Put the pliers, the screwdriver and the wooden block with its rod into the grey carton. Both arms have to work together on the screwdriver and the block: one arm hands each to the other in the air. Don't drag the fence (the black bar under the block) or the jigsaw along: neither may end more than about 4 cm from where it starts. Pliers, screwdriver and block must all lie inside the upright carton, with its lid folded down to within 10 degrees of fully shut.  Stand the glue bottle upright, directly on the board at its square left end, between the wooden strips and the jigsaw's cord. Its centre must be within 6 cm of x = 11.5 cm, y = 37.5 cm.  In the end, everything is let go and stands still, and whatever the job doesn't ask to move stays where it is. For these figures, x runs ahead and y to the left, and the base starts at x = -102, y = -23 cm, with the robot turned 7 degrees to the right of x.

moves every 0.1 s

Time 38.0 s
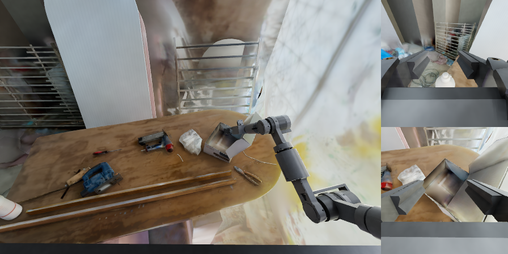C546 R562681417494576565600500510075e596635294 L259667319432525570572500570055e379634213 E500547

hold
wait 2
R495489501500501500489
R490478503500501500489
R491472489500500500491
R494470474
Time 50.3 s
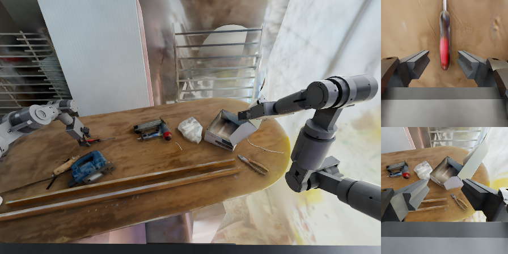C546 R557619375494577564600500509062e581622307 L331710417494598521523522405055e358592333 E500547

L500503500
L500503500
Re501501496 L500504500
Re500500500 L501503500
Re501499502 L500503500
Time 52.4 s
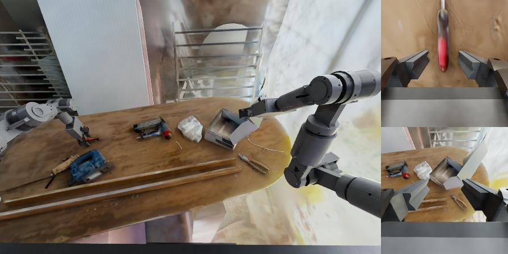C546 R564615378494576564600500509062e587619313 L338708419495598520524521405057e364590336 E500547

L500500500500500500460
L500500500500500500460
L500500500500500500460
L500500500500500500475
L500501500500500500483
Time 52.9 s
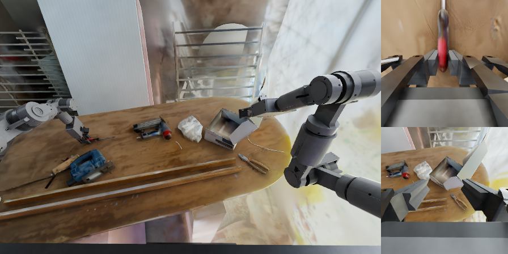C546 R564615378495576564600500509062e587619313 L338708419495598520523521405018e363588337 E500547

L500501500500500500483
L500500500500500500483
L500490497
L500481496
Re504499491 L501485496e492463506
Re504499491 L501476496e493458505
L499464490
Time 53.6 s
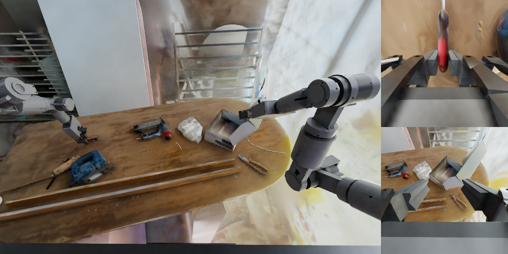C546 R558618375495577564600500508062e581622308 L332702413495598519523520405018e352569339 E500547

L501459491
R500503500 L500456492
R500503500 L501464494
L501471496
L500485498
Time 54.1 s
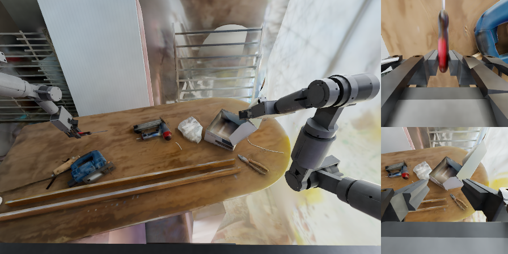C546 R558618375495576564600500508062e582622308 L331684409495598520523521405018e349545339 E500547

L500495502
hold
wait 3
R502503500499499499500e503501500
R507512501497495497500e511504499
R515523503495491494500e522507498
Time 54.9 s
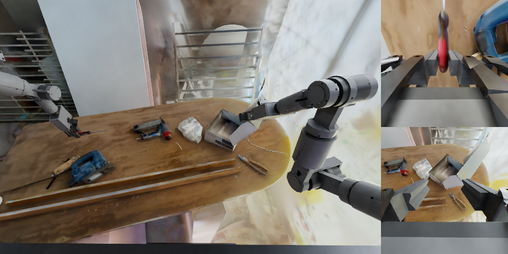C546 R559622375494578562599497514062e585623307 L331684409495598520523521405018e349544339 E500547

R522533503492487493500e531510496
R529540500490484493500e539511494
R534543497490482493500e547511491
R538542494490481495500e551510489
R540538491490480497500e554507486
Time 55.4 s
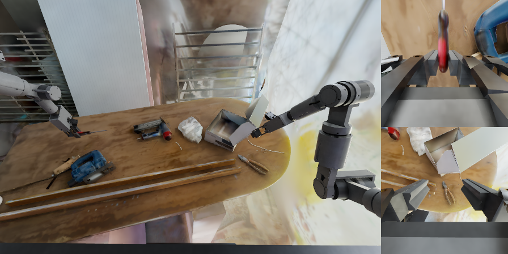C546 R576643374486589543587491548062e608628303 L331684409495598520523521405018e349544339 E500547

R542533488492480499500e555504484
R540525486494482501500e552502481
R538517486496484503500e549498482
R534510488497485504500e544496483
R529505489498489503500e536494487
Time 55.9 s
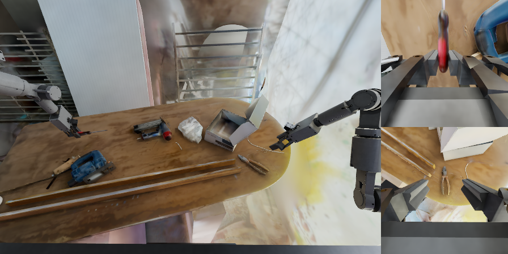C546 R595654367471591528567499574062e632629294 L331684409495598520523521405018e349544339 E500547

R520500492500492503500e525495489
R511499496500495502500e514497493
R505500499e506498498
hold
hold
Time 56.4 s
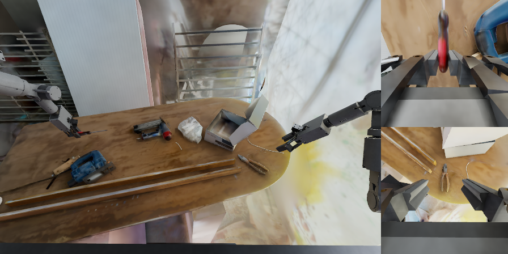C546 R600654365467591526563500578062e638628291 L331684409495598520523521405018e349544339 E500547

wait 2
R497507503e498503497
R490527511500500502500e491509490
R484551518e484515481
R482570517e481518476
R484577511e479518473
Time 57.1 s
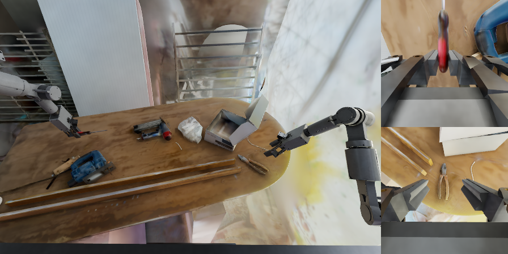C546 R593677373465590527562501578062e633633285 L331684409495598520523521405018e349544339 E500547

R488569503500501499500e482514476
R492545498e488509484
R496518498e495503494
R499503499
hold
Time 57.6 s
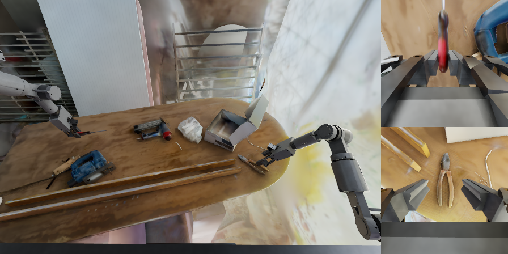C546 R590694372466590526563501578062e627637278 L331684409495598520523521405018e349544339 E500547

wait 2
R496509505e496500503
R487528513e487501506
R480542517500499499500e481502508
R483534512e484501507
R492514505e493500503
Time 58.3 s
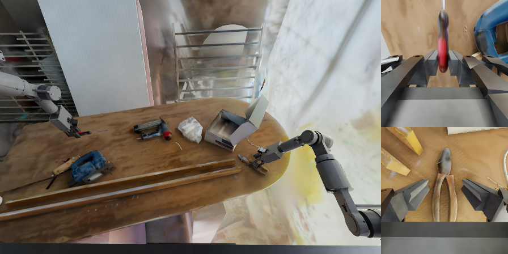C546 R584708377467591526562500578062e622638280 L331684409495598520523521405018e349544339 E500547

R498502501
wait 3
R499501500
R500502500
R500502500
R500503500
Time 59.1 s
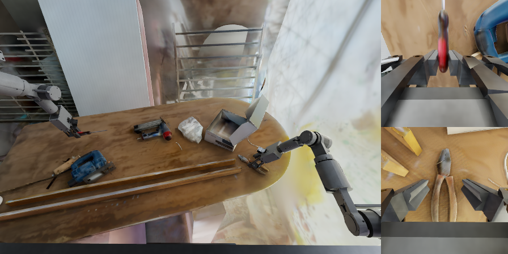C546 R584709378467591526562500578062e622638281 L331684409495598520523521405018e349544339 E500547

R500504499
R500504499
R499503500
R500502500
R500502500
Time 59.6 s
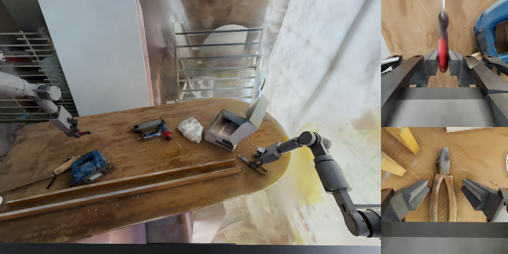C546 R584710378467591527562500578062e621638281 L331684409495598520523521405018e349544339 E500547

R500503500
R500503500
R500503500
R499503500
R500503499
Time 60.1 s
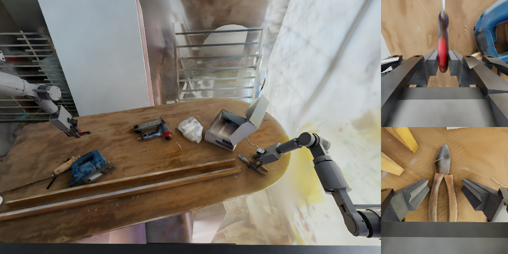C546 R584712378467590527562500578062e621638280 L331684409495598520523521405018e349544339 E500547

R500502499
R500502500
R500503500
R500503500
R499503500
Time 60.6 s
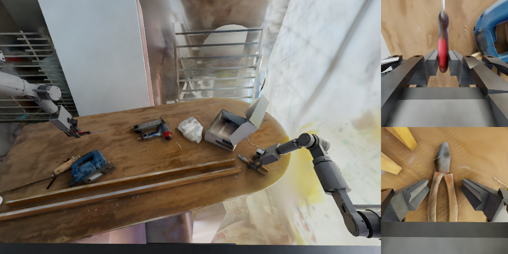C546 R584713378467591527562500578062e621638280 L331684409495598520523521405017e349544339 E500547

R499503500
R500502500
R500500500
hold
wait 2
R500497500
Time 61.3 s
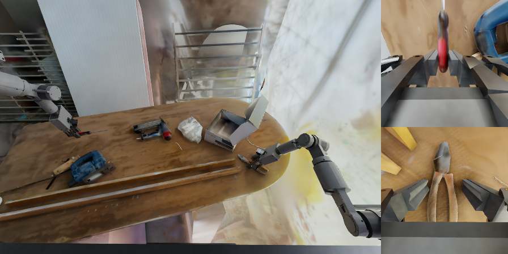C546 R584713379467590527563500578063e621638280 L331684409495598520523521405017e349544339 E500547

R500493500
R500495499
hold
hold
hold
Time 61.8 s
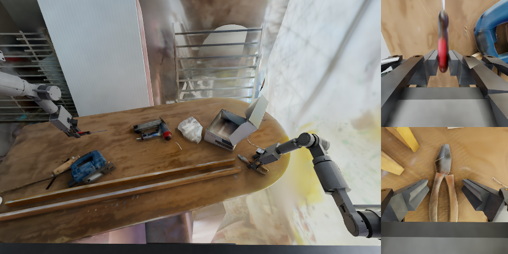C546 R584712378467590527562500578063e621638280 L331684409495598520523521405017e349544339 E500547

R500500500500500500460
R500500500500500500460
R500500500500500500460
R500500501500500500460
R500500500500500500460
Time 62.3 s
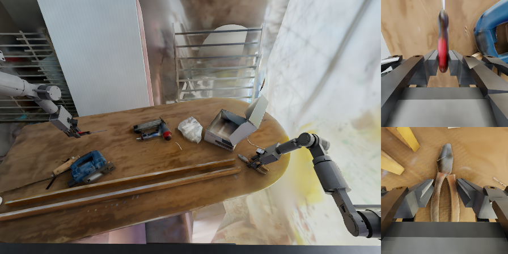C546 R584712378467590526562500578045e621638280 L331684409495598520523521405017e349544339 E500547

R499499500500500500460
R495486498
R491472495
R486461493
R483454492
